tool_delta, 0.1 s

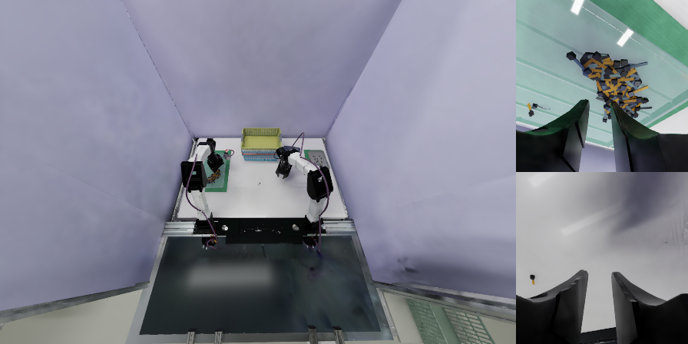R 168 878 502, 5 98 17, 91 3 -42, 29. L -313 895 566, 9 99 7, 55 1 -83, 23. Camera 954, 1 85 52, 100 -1 0

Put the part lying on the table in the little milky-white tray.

R475465502493499513501 L480465490497501511501
